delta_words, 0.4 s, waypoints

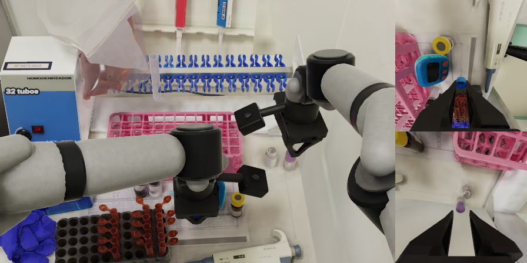R 172 720 556, 1 100 0, -17 0 98, 33. L -3 733 421, 1 100 1, 6 1 -100, 19. Camera 786, 0 78 63, 100 0 0

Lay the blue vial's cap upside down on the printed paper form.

R left 2 down 17 near 2 ccw 2 tipleft 1 open 1 L right 1 down 31 near 2 tipaway 0 close 6
